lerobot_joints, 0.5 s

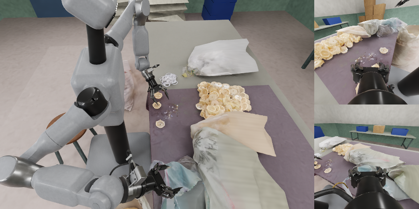R joints -131 51 110 122 51 -33 -53, 306 -444 254, 76 33 -56, 40 -92 2, 88. L joints 118 38 -19 -127 -57 -33 -18, 314 159 45, 45 -67 -59, -86 -50 -9, 87. Camera 216 -725 991, 4 67 -74, 100 -6 0
{"right_j1.pos": -131.2, "right_j2.pos": 51.4, "right_j3.pos": 110.4, "right_j4.pos": 122.0, "right_j5.pos": 50.7, "right_j6.pos": -32.6, "right_j7.pos": -52.5, "right_grip.pos": 100, "left_j1.pos": 117.8, "left_j2.pos": 37.5, "left_j3.pos": -18.8, "left_j4.pos": -126.5, "left_j5.pos": -56.6, "left_j6.pos": -32.9, "left_j7.pos": -17.8, "left_grip.pos": 99}

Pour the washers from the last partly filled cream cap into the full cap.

{"right_j1.pos": -131.2, "right_j2.pos": 51.4, "right_j3.pos": 110.4, "right_j4.pos": 122.0, "right_j5.pos": 50.7, "right_j6.pos": -32.6, "right_j7.pos": -52.5, "right_grip.pos": 100, "left_j1.pos": 139.1, "left_j2.pos": 47.0, "left_j3.pos": -39.1, "left_j4.pos": -133.6, "left_j5.pos": -56.4, "left_j6.pos": -28.7, "left_j7.pos": -35.3, "left_grip.pos": 100}
